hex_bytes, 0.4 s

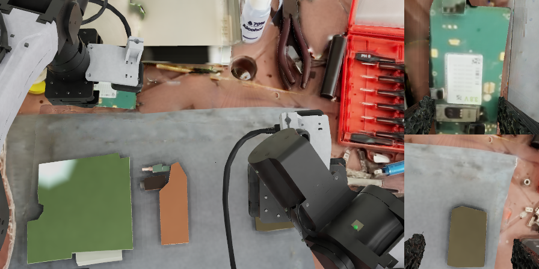R 168 762 180, -3 87 48, 100 -1 8, 73. L -105 854 330, 16 99 0, -2 0 -100, 53. Camera 872, 7 95 29, 100 -8 0

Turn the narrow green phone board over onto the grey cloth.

80080080080080080039CA33940713790B156288CC
